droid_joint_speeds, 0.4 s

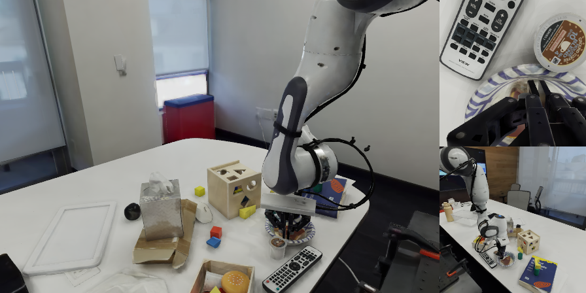R joints -10 49 -3 -126 14 174 42, 470 -137 29, -2 0 -100, 94 34 -2, 7. Camera 154 534 599, 60 -71 -36, -77 -64 -2

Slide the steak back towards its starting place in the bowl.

[0.00, 0.00, 0.00, 0.00, 0.00, 0.00, 0.00, 0.91]
